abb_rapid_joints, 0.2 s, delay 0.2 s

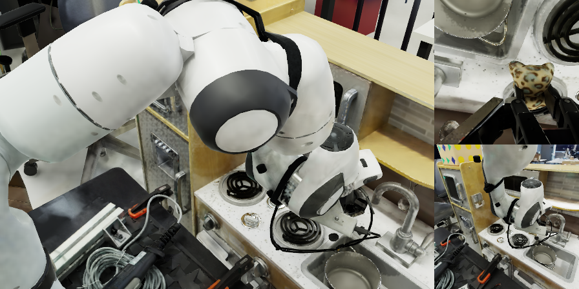R joints -30 58 16 -106 -25 182 -16, 675 -93 158, 38 11 -92, -31 95 -2, 26. Camera -3 -491 958, 48 61 -63, 79 -62 0
MoveAbsJ [-29.7,57.5,16.4,-105.6,-25.2,182.0,-15.9], vmax, fine, tool0;
g_MoveTo 26.3;

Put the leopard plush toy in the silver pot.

MoveAbsJ [-41.0,60.2,20.2,-97.4,-26.2,162.4,-30.0], vmax, fine, tool0;
g_MoveTo 26.6;
